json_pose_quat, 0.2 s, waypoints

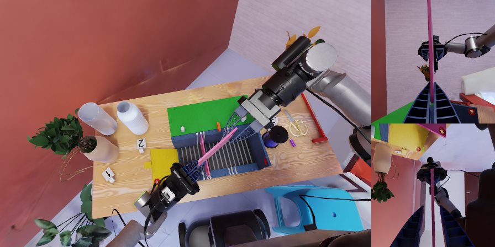R 338 2 377, -41 78 -47, -88 -48 -4, 29. L 287 97 302, 40 -78 48, -87 -49 -5, 5. Camera 199 138 895, 37 -2 -93, -19 -98 -5
{"right": {"position": [0.338, 0.002, 0.377], "rotation": [0.277, -0.742, 0.427, 0.436], "gripper": 0.029}, "left": {"position": [0.287, 0.097, 0.302], "rotation": [0.426, 0.427, -0.276, 0.749], "gripper": 0.005}}

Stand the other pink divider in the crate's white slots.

{"right": {"position": [0.332, 0.010, 0.371], "rotation": [0.275, -0.743, 0.427, 0.435], "gripper": 0.026}, "left": {"rotation": [0.425, 0.427, -0.275, 0.749], "gripper": 0.000}}
